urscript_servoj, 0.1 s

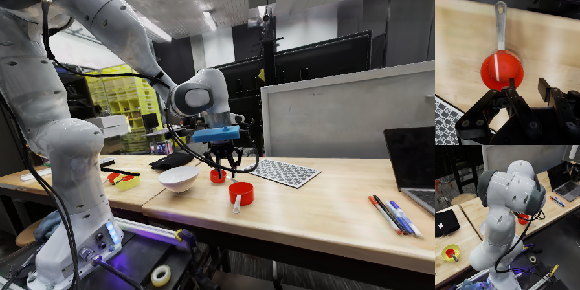R joints -9 -10 -46 -149 -14 144 -50, 261 -354 93, 1 -4 -100, -11 99 -4, 42. Camera -273 -560 337, 90 38 -23, 36 -92 -13
servoj([-0.1496, -0.1720, -0.8051, -2.6047, -0.2447, 2.5098, -0.8698])
rq_move(133)

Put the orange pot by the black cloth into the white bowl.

servoj([-0.1360, -0.1324, -0.8209, -2.6160, -0.2096, 2.5526, -0.9040])
